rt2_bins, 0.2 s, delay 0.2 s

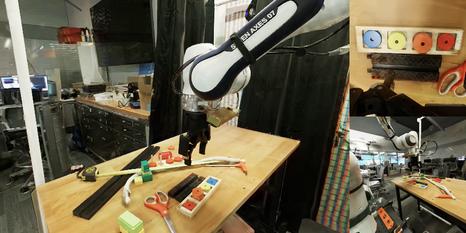R 472 67 142, 3 0 -100, -15 99 -1, 82. Camera 133 473 423, 70 -66 -25, -69 -72 -3

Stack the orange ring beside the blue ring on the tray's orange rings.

0 128 128 128 128 128 128 0
